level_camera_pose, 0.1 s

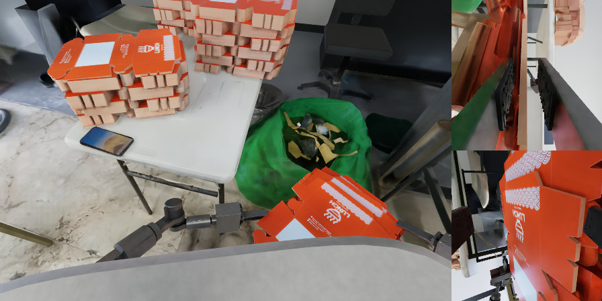R 560 705 228, -48 43 76, 23 90 -36, 94. L 138 760 322, 99 1 13, 1 -100 -1, 19. Base. Head -6 50. Camera 553, 0 77 64, 100 0 0
R640676307452543576523590464094 L535690330599501513501400499019 B500500500 E500500

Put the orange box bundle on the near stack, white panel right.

R640676308452543576523590464094 L534690330599501513501400499018
